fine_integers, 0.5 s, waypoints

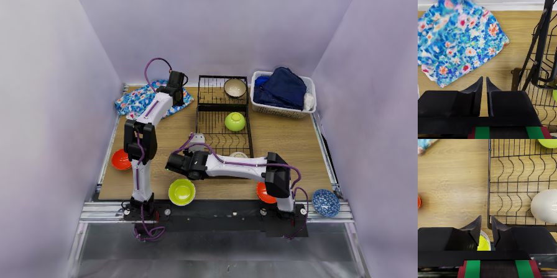R 192 98 121, 71 6 -70, 1 -100 -8, 25. L 526 196 125, 66 8 -75, 6 -100 -6, 10. Camera -162 36 949, 49 -1 -87, 0 -100 1
19244,9766,12066,-28314,236,-11742,2499,52568,19558,12503,-28693,-484,-10872,959

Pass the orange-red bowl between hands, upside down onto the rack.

19180,9761,12044,-28380,196,-11754,2605,39584,28582,13503,-28969,-2172,-8080,2615
